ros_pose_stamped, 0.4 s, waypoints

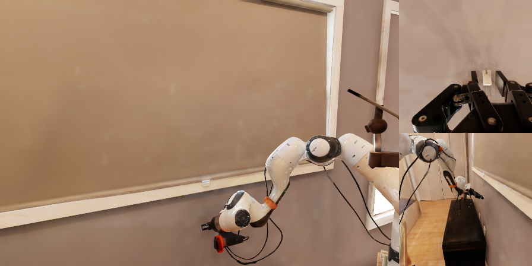R 796 91 47, 77 -39 -50, 46 89 1, 32. Camera 72 1128 693, 59 -80 -13, -80 -60 -1
pose: {position: {x: 0.7965, y: 0.0915, z: 0.0472}, orientation: {x: 0.208, y: 0.840, z: -0.113, w: 0.489}}
gripper: {position: 0.0319}

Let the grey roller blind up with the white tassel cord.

pose: {position: {x: 0.8100, y: 0.0892, z: 0.0419}, orientation: {x: 0.201, y: 0.844, z: -0.117, w: 0.483}}
gripper: {position: 0.0000}
